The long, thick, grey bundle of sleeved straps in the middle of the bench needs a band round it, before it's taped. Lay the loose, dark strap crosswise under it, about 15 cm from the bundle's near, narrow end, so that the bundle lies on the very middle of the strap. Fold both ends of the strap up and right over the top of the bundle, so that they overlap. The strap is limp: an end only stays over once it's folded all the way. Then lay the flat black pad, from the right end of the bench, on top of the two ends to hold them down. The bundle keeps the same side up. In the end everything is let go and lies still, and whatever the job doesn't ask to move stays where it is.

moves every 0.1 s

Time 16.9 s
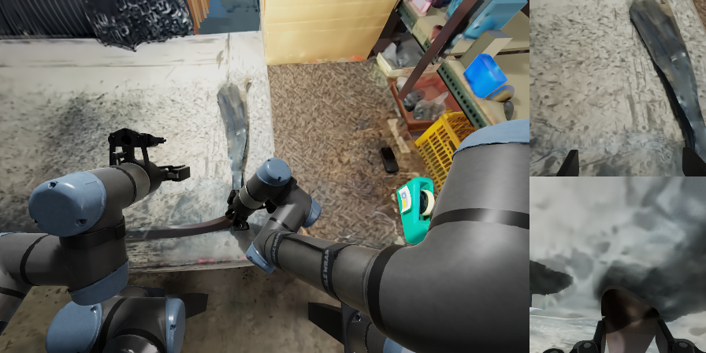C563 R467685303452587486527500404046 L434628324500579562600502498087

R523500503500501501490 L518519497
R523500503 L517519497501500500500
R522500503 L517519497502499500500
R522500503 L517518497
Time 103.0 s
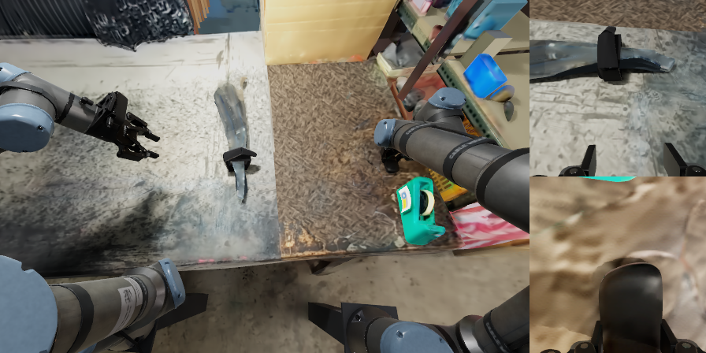C563 R622685362500600499400500499049 L418638347555583508515499401061

R500462502501500500460
R500441502
R500425501
R500437501
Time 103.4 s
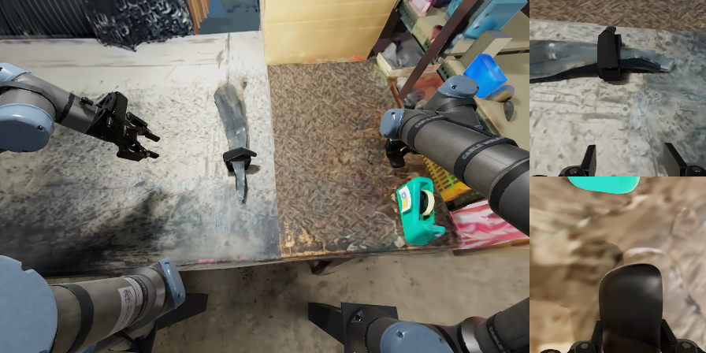C563 R622674363500600500400500499049 L418638347555583508515499401061

R500454501
R500472501
R500485501
R500492501
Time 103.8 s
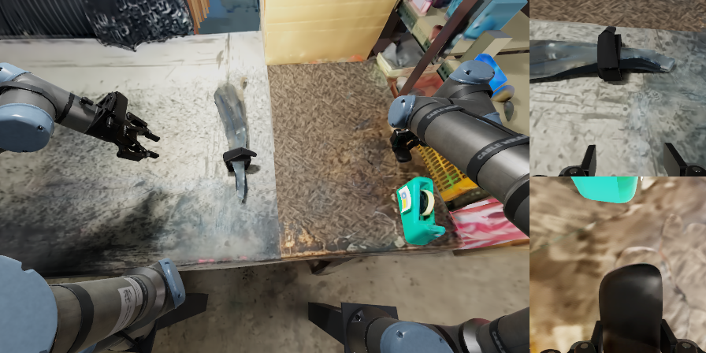C563 R622666363500600500400500499049 L418638347555583508515499401061

R500495501
R500497501
hold
hold
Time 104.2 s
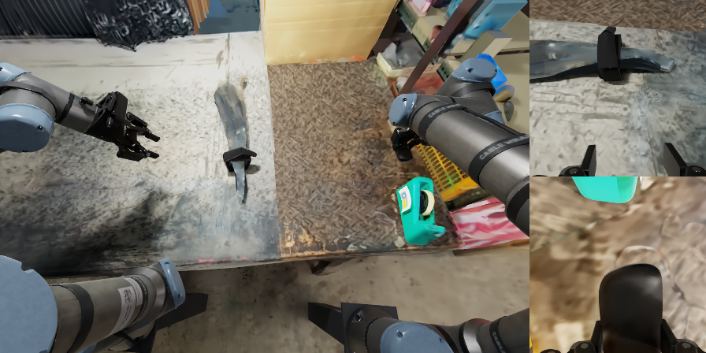C563 R622664363500600500400500499049 L418638347555583508515499401061

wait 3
R493501503500498500490
R475499512499491500490
R446497524498480499490
R409495537497467498490
